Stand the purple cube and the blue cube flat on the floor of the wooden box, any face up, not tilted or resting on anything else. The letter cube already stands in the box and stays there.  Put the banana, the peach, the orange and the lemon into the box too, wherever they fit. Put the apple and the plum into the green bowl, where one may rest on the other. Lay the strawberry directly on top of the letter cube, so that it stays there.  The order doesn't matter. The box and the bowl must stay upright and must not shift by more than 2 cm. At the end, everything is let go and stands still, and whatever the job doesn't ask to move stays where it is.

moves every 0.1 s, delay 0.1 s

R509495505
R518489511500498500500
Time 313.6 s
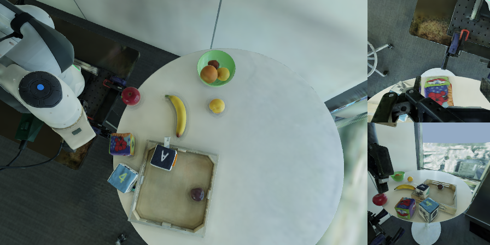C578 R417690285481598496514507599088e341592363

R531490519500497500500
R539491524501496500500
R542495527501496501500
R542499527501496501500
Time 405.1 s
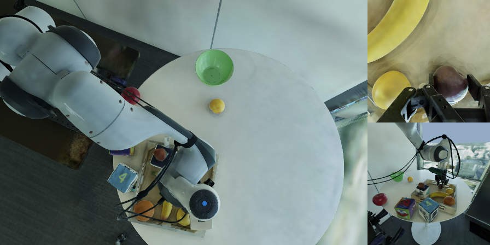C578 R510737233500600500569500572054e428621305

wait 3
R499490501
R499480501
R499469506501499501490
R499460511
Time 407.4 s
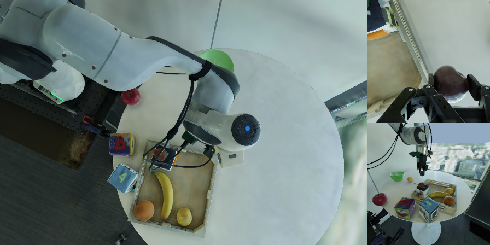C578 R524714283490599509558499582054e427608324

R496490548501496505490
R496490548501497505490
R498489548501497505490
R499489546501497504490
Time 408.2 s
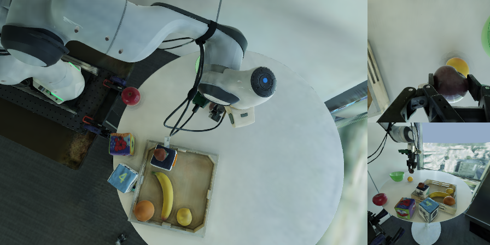C578 R527711313481597512550499587054e429607331

R505491545501497504490
R507493545501497504490
R507499545501497504490
R506503546501497504490
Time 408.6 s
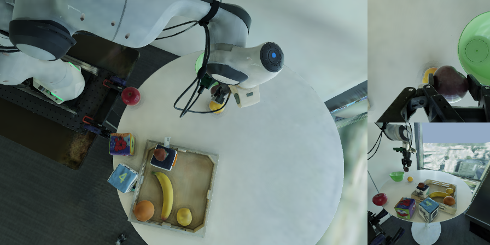C578 R529709327477597513546499589054e431607335

R506505545501498504490
R503512543501498504490
R500517542501498504490
R499518535501499504490
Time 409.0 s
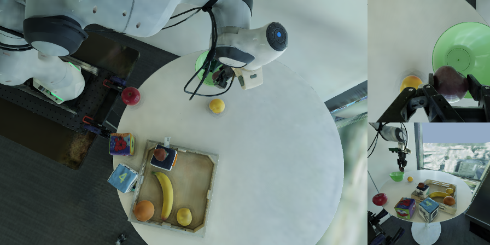C578 R530711341474596513543499590054e434610339

R496525530501499504490
R494529527501499503490
R492535522
R492537518501500501490
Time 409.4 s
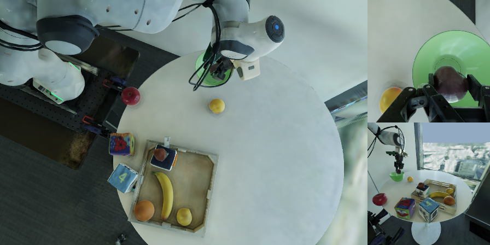C578 R529718351469594513540500592054e437613341

R490535514
R490529511
R490522508
R491517507
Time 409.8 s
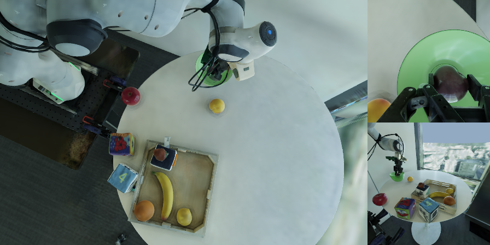C578 R527729354467594513539500592054e439616342

R492513506
R493510505
R493509505
R493509505
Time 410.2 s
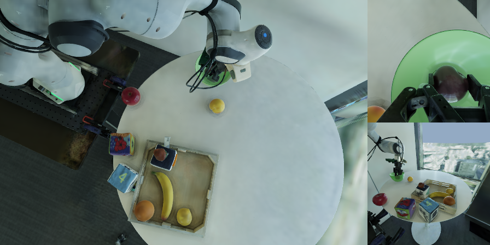C578 R525733355467594514539500592054e440617342

R493509505
R494508505
R495506505
R496505505
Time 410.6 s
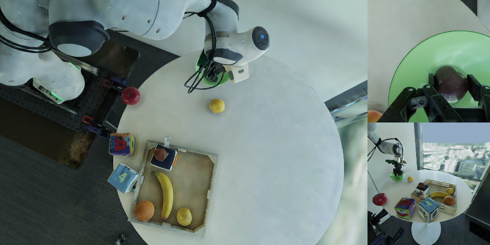C578 R524736355467594513539500592054e440617342

R496503504
R496502504
R497501504
R497501504
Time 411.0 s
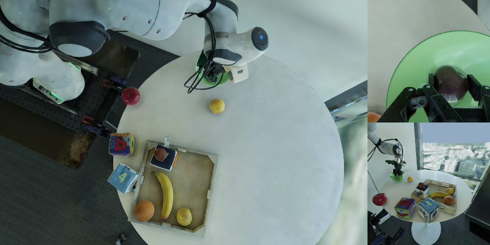C578 R524736355467594513539500592054e440617342

R497500504500501499514
R496500503500501499509
R496500503500501499509
R496499501
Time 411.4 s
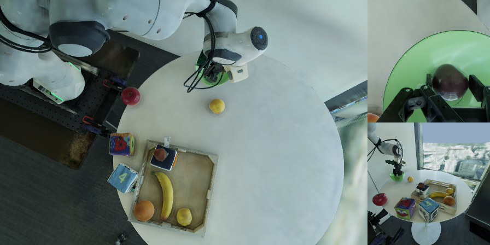C578 R524737356468594514540500592061e440617342

R496496499
R498494498
R499495498
R500497498
